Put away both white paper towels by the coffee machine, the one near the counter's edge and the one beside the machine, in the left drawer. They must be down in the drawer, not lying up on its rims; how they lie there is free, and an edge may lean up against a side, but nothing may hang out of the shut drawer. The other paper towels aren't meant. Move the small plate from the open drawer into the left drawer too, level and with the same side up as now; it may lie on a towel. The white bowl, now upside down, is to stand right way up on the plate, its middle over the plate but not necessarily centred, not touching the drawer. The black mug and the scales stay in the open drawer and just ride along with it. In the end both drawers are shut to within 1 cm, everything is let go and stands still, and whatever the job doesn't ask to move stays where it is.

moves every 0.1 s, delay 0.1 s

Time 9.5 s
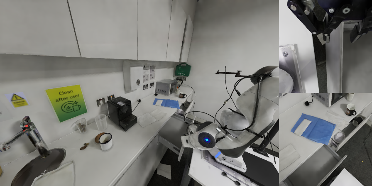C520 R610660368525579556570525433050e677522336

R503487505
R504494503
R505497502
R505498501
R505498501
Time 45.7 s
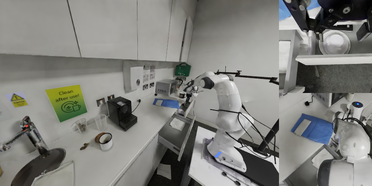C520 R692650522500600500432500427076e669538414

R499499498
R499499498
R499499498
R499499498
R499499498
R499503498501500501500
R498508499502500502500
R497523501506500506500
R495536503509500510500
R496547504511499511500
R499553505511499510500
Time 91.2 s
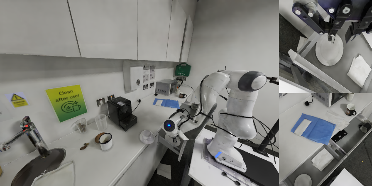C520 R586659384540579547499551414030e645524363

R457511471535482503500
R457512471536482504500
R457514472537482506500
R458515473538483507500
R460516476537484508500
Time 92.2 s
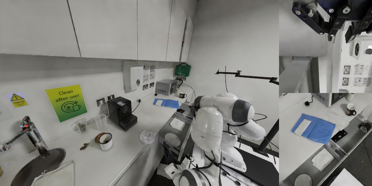C520 R554659365483498599502600503030e609558337

R468512486538486512500
R468509486540486514500
R468506488541486516500
R469505489541486517500
R473505491537488516500
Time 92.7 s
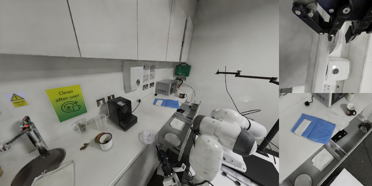C520 R540657360466449579478586546030e604584322

R477505492533489516500
R486507494525493512500
R492509495519496509500
R500511496512500506500
R504512497507502503500
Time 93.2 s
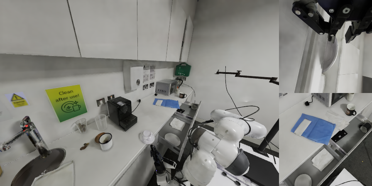C520 R530655357466421552455561565030e604606319

R507512499504504501500
R508512500503505500500
R508511502503505499500
R508512504503505499500
R507512504503505499500
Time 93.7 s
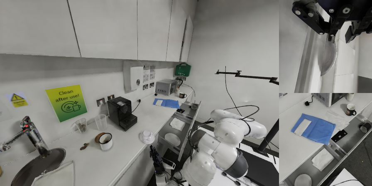C520 R529655356468419549453558566030e605609319

R506509504502504499500
R503505504500503500500
R501501503
R500498502
R501498502
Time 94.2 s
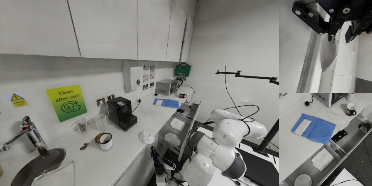C520 R531658356469418547456557570030e605613320

R501498501
R502499501
hold
hold
hold
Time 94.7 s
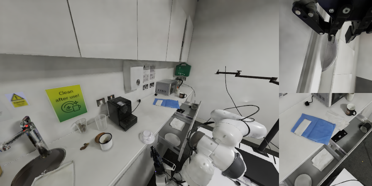C520 R531658357470418548456557570030e605613320

R500498501
R500498501
R500498501
hold
hold
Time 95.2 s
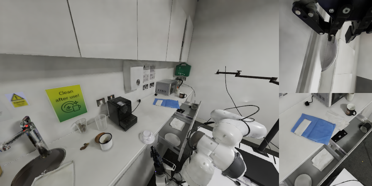C520 R531658357470418549456557569030e605613320

hold
hold
hold
hold
R499497504
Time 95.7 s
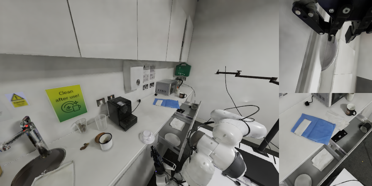C520 R531657357469418549456557569030e605612320

R499493507
R498488510
R497485512
R495483512
R493482512
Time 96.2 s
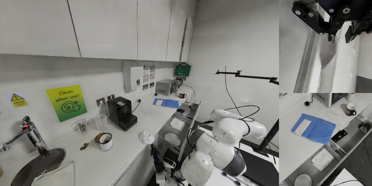C520 R531655359470418549456557569030e604609321

R492482512
R490482512
R490485510
R489487509
R490492506
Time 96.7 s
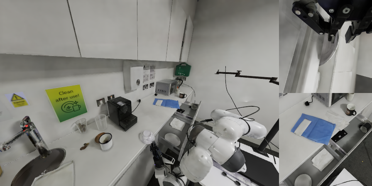C520 R531648363471418549456557569030e603604322

R491496503
R492499502
R492501501
R493500500501498498471
R495500498501499499471
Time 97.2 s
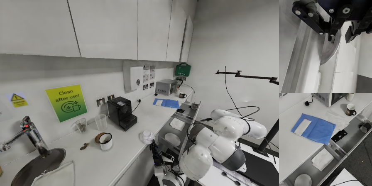C520 R529647365470418550456558569029e603602322

R497499497501499499473
R498500496501500500482
R499500497501500500491
R500501499501501499491
R500502500500501499491
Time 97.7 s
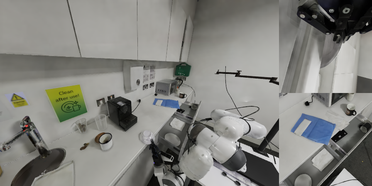C520 R528646364469418548455557569009e603602321

hold
hold
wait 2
R501495499
R503488498
R509480492
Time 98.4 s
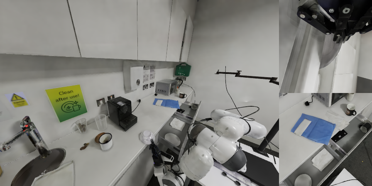C520 R528646364469418548456557569009e603602321

R515473487
R521470483
R526469480
R525473483
R522475487500501503492
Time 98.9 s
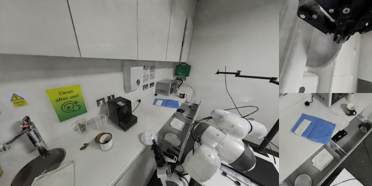C520 R532641359466419548457559569008e605595318

R517480493500501504492
R514483498500501504492
R512486500500502505492
R511487500500502505492
R510487499500501505492
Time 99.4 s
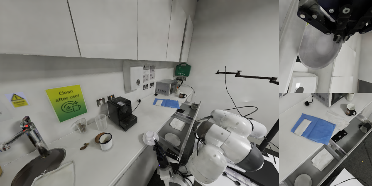C520 R534639357465420548458559569008e607590316

R510487499500501505492
R508489500500501505492
R505493501499500504492
R503497502
R501500503
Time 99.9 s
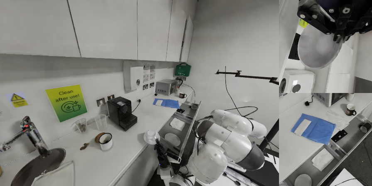C520 R536636356469418548457557570008e607589316

R500501502
hold
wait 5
R502498501498502499492
R504495502495504498492
R511487507487509496492
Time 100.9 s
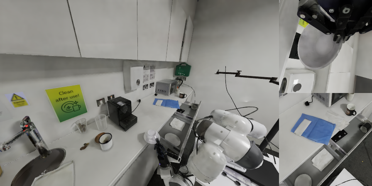C520 R537635357470418549456558569008e607587317

R515478511480513494492
R520470516472518491492
R522463520466521488492
R525463523461522487492
R526466524459522486492
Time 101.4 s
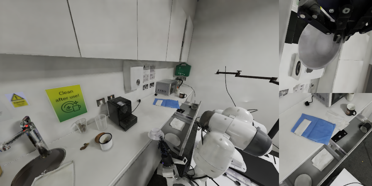C520 R543630359477432570469573561008e609574319

R526474524459520486492
R526482523460519486492
R525492522460518486492
R524499520460517487492
R522506519459516488492
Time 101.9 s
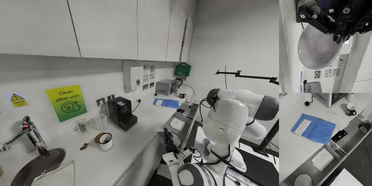C520 R554620366497477597491597523008e621545332

R521509518459516488492
R521513518459515489492
R520515517458515490492
R519519518458515491492
R518522518458515492492
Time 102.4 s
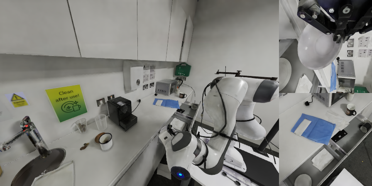C520 R565623374525530592502595469008e634530346

R518525520458515494492
R518527521458515496492
R518528524458514499492
R519528525458514501492
R520529527458513504492
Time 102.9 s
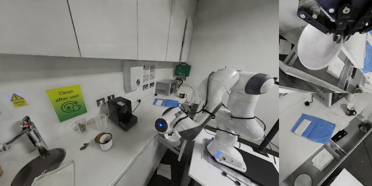C520 R574632382548567556493567426008e643525357

R521529527459513506492
R521530529460513509492
R521531529462513512492
R522534530466514517492
R522537531470515520492
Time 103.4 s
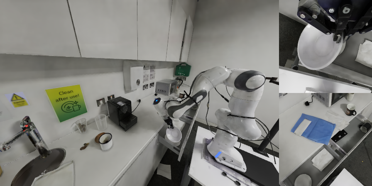C520 R585644392550586504470522407008e650522365

R524542533475516526492
R525546534480518530492
R527549535485520534492
R529550536490522536492
R528550536493521535492
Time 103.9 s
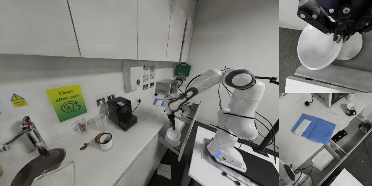C520 R594661403522592468448483417008e654521372

R527550537496521533492
R521548535499515525492
R517548534501511517492
R510539529503505510492
R505531526504502506492
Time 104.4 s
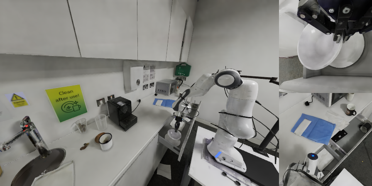C520 R605679410473586457439450438008e651524380

R500519523505500503492
R497511521505499502492
R496505519505498501492
R496503518505498501492
R497503518505498501492
